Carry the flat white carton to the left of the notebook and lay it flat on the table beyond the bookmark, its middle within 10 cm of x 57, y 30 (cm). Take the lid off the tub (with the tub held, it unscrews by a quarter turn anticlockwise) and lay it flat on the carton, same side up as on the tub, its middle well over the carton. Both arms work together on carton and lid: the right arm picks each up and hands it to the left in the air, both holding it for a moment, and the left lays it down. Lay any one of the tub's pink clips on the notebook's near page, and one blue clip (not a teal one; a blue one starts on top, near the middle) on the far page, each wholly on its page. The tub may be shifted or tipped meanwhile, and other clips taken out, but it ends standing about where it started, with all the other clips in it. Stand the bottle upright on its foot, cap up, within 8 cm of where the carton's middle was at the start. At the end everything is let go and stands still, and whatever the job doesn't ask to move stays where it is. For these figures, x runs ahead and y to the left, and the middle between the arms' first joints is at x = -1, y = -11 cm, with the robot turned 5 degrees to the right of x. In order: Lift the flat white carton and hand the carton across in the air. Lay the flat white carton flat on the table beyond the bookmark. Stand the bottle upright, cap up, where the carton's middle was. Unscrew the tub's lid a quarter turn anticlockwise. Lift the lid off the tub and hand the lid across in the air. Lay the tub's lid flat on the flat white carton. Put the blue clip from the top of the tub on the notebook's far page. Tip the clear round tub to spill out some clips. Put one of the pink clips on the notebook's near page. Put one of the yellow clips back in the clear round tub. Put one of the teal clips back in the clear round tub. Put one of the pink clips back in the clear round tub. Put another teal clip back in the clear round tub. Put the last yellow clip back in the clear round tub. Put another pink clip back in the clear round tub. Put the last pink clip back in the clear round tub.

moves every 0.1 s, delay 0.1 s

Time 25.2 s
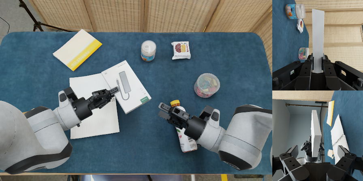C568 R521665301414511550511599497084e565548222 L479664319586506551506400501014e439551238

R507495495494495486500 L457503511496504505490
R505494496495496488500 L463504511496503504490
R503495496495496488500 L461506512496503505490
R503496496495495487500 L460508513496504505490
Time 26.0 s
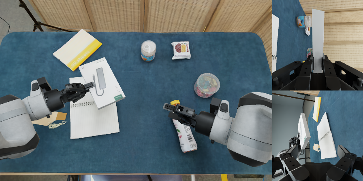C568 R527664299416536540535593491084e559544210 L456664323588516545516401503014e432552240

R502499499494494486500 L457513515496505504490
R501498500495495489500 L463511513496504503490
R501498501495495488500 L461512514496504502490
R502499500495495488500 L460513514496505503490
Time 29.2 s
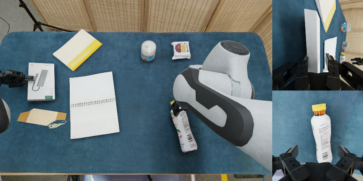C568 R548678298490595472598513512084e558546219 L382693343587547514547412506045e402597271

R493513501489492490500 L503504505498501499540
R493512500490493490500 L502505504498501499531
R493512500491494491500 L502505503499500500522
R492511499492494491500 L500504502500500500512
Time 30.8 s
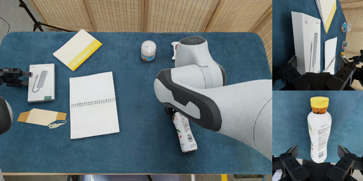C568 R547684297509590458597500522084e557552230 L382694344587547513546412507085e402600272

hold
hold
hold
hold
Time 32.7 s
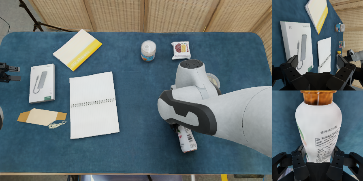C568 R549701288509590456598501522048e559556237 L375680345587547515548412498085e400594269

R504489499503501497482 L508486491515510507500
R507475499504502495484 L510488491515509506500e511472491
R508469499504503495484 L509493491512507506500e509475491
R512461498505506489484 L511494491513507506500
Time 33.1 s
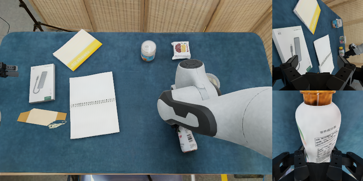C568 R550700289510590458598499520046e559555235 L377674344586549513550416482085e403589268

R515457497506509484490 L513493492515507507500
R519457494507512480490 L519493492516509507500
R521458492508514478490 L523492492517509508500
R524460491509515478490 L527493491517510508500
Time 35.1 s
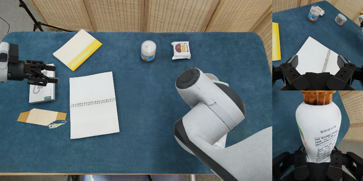C568 R582676287558579480561441447046e555545214 L426666335580557516544460420085e428556246

R527484495513508489490 L550503483511508506500
R522485496510506491490 L538502486510506505500
R521486496511506492490 L537503487510505505500
R521487496512506492490 L538504488510505505500
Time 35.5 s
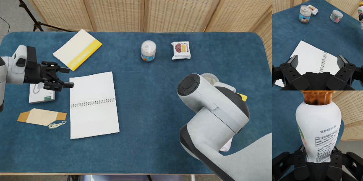C568 R588676287564575483552442437046e556544213 L440667332579559515540468414085e431552240

R524487497513507491490 L543504488511505505500
R521487497511506492490 L536504489509504505500
R521488497511506492490 L538504489509504505500
R521489497512506492490 L539504488509505505500
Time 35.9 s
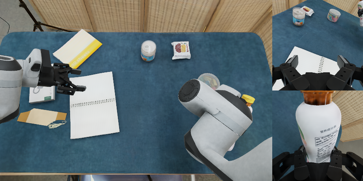C568 R593675286568572486543445428046e556544212 L451667330579560515537474411085e433550236

R522489497514506491490 L543504488510505505500
R519490497511505493490 L535503490508504505500
R519490497511505493490 L536504489508504505500
R519491498512505492490 L537504489509505505500
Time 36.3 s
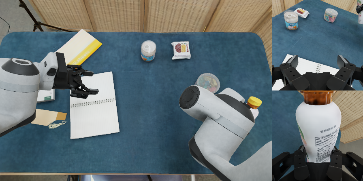C568 R597675285573568490535450421046e557544212 L463668327578560515534480408085e435549233

R521491499514506491490 L541504488510505505500
R518492499512505493490 L534504490508504505500
R518494499512505493490 L535505489508504506500
R518495499512505493490 L537505489508505506500
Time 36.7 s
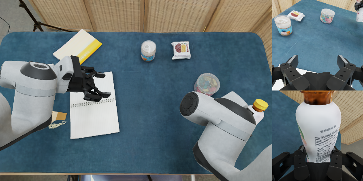C568 R600675285577564494528458414046e557544213 L475669325578561516531486406085e438548231

R519496500514505492490 L541505488509505506500
R516496500511504493490 L533504490508504505500
R516497500511504493490 L535504490508504505500
R515497500511505493490 L533504490508504505500
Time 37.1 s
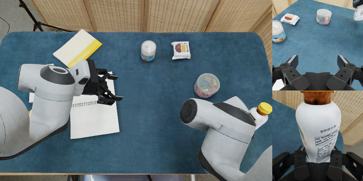C568 R603676285580560498523467408046e557545214 L487670323577562516527491404085e440548230

R516496500512505492490 L532504490508504505500
R516495500511504492490 L530504490507504505500
R515493500508504493490 L521504492506503505500
R516495499512505491490 L511504495505503504500
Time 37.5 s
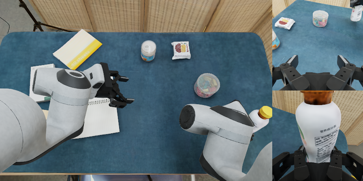C568 R605678285582557502519476405046e558545216 L497670320576563516525495403085e443548229

R517496500516506488490 L502503498505502504500
R516499500520506486490 L498503500504501503500
R514501500520505487490 L497503500504501503500
R509500501516504489490 L498503499504501503500
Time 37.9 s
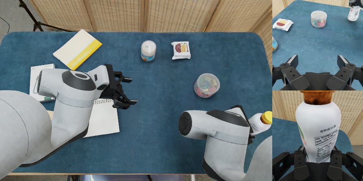C568 R608680284586550506512491401046e558547220 L498670320576563516524496403085e444548229

R506498502511502491490 L497503499504501503500
R505496504506501493490 L498502499503501503500
R505496505504500494490
R505495506503500494490
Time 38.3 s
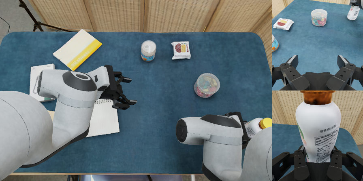C568 R608683284588547508510499400046e559548224 L498671320575564517523499403085e444548228

R505495506502500495490
R504494505501500495490 L499498499
R504494505501500496490 L499499500
R504494505501500496490
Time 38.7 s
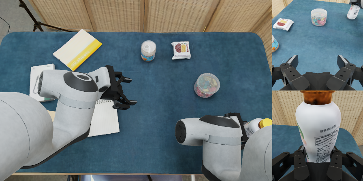C568 R608683284589546509510499401046e559549225 L498671320574564518523500403085e443547228

R504494505501501496490
R504494505501501496490
R504494505501500496490
R503495505
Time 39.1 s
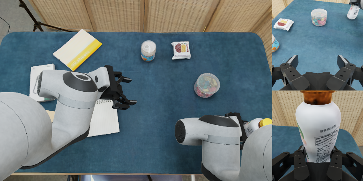C568 R609683284590544508510500400046e559549226 L498671320574564518523500403085e443547228

R502495504
R502496502
R502497500
R502498499
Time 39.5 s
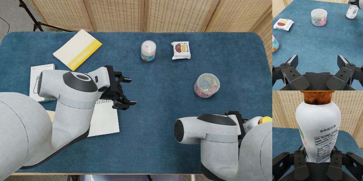C568 R609682285590542509510500400046e559550226 L498671320574564518523500403085e443547228

R501499498
R501499498
hold
hold
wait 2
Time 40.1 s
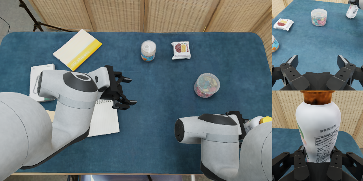C568 R610682285590542509510500400046e559550226 L498671320574564518523500403085e443547228

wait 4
R499502499499500504490
R499505499499500507490
R499505499499500506490
R500503499499500505490
R500501499498500503539
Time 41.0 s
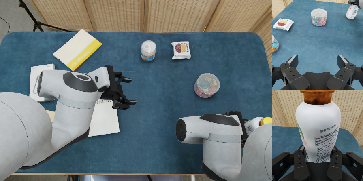C568 R610683285589545509509501400046e559549226 L498671320574564518523500403085e443547228

R499501500498499503539
R499501500498499502539
R499503499498499502530
R499506497498500503521
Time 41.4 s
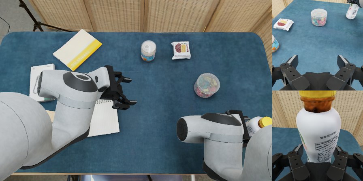C568 R610682286589545509510501400072e559549224 L498671320574564518523500403085e443547228

R499508497498500503512
R500507497
R500505498
R500503500
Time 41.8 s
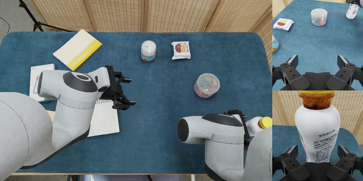C568 R609683285588547509510500401085e560549224 L498671320574564518523500403085e443547228

R500502501
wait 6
R486495500 L511502503
R472489499 L523505505
R459483497 L534509507
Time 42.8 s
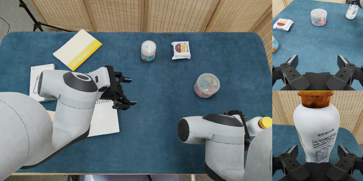C568 R608684284587548508509499400085e559548224 L499671320575564517522500403085e444548229

R462481498 L532509507
R468477499503501503500 L537513510
R474477497505504508500 L539515513500497501500
R481479496505505510500 L536514514500497501500
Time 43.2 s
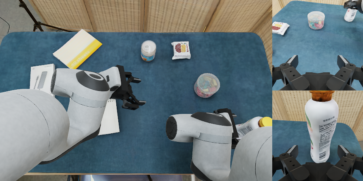C568 R597681286585552508509501400085e556547220 L509673320576563515520499402085e449550232

R480479501506505514500 L540516514500497502500
R479480505507506517500 L542517515501496502500
R483483504506506515500 L536515515501496502500
R485483511507507516500 L539517515501496502500
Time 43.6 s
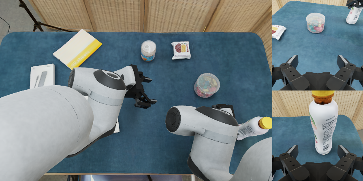C568 R591677289577564507503508400085e555544213 L521677323576563515520499402085e455554236

R486485518507508518500 L540518515501496502500
R489488517505507515500 L533515514501496501500
R490488526505508517500 L536517515501497501500
R490490532506510518500 L538518515501497501500
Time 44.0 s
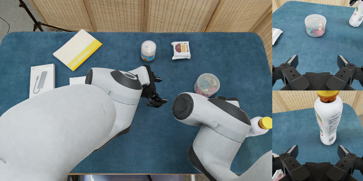C568 R586674295566575507494514401085e555543209 L531681325576563514520498402085e461558239

R492493527505508515500 L530514514501496502500
R494495533504509516500 L533516514501496502500
R494499536503510517500 L535517514501496502500
R494503531502509515500 L529514513501496501500
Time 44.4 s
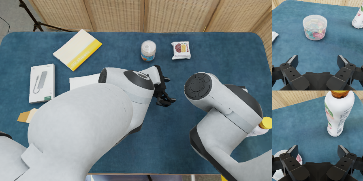C568 R584671304553584506482518403085e556543210 L540685327576564514520498402085e466563243

R497506537502509516500 L531516514501496501500
R498509541502511518500 L533518515501496501500
R499509534501509515500 L527514514501496501500
R502511537501510517500 L530516514501496501500
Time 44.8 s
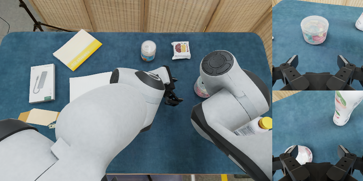C568 R583670314540592504470517406085e558545215 L549689329576564514520498402085e471569245

R503513537501510518500 L531517514501496501500
R502513530501508515500 L525514512502496501500
R505514528500508515500 L525515512502495501500
R504516524499508515500 L524514512502495501500
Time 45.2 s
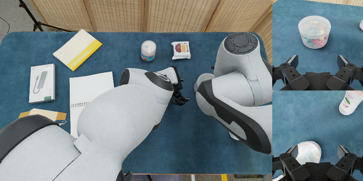C568 R585672323526597503459514410085e561548222 L556694330576564514520498402085e475574248

R503515522499508515500 L523513512501496501500
R502513517499506512500 L518509511501496501500
R501512513499505511500 L515508510501496501500
R499512510499505510500 L513507510502496501500
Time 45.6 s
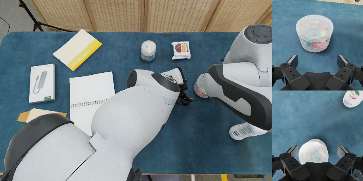C568 R588675328515599502452509413085e564551228 L561698332576564514520498402085e478579249

R497511508499504510500 L512506509502496501500
R497510507498504509500 L512506508501496501500
R496509506498503509500 L512505507501496501500
R496509505498503509500 L512505507501496501500
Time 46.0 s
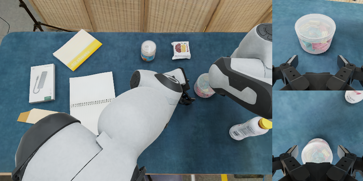C568 R590677330508600502447506415085e567553230 L563700332576564514520498402085e480582250

R496509504498503509500 L511505507501496501500e504510504
R494507502497502507500 L509503507501496501500e502507504
R492505501497501505500 L506501506501496501500
R490503500497500504500 L504499507501497501500
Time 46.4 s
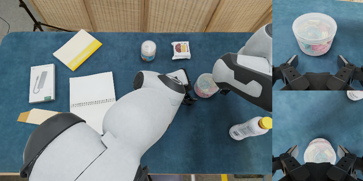C568 R592679331503600502445504417085e568554232 L566702332575564515520498402085e481584250

R489502500497500504500 L501497507501497500500
R489501499497500504500 L501497507501497500500
R490502498498500504500 L501497507501497501500
R492502499498500503500 L501498505
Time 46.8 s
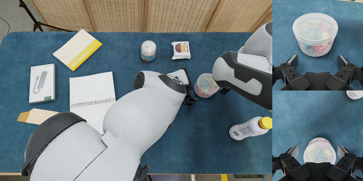C568 R590679331502600501445502417085e569554233 L566701333575564516522499402085e481584251

R495502499 L501499503
R498501499
hold
hold
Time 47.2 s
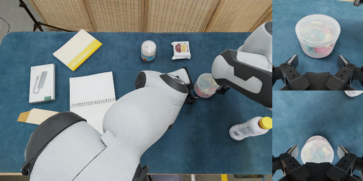C568 R589680331500600500445499417085e569554233 L566701334574565517523500403085e481584251

hold
hold
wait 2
R505514498500500500491 L503498500
R510527496500500500491 L505498500
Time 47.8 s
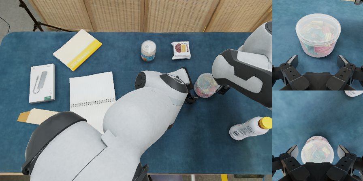C568 R589680331500600499445499417082e570555234 L566701334574565517523499403085e481584251

R513535494500500500494 L506498501
R513539497 L507499501
R510537498 L508500501
R507528500502500498500 L507501501
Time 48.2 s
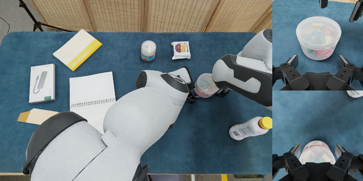C568 R592690329498600498444497417076e572558237 L568700335575564518524499403085e481585251

R503516502503499498500 L508501500
R502506504503499497500 L509501501
R501500505503499497500 L511501501
R500498505502499497500 L512502501
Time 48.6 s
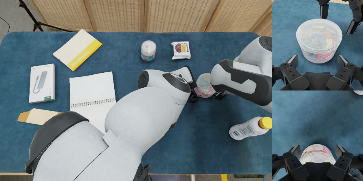C568 R592694329498600498444497417076e573560239 L570700336575564518524499403085e482586251

R497498505502499497500 L511502500
R496499506502499497500 L510503500
R494500506502500497500 L509503500
R494500507502500497500 L509502500
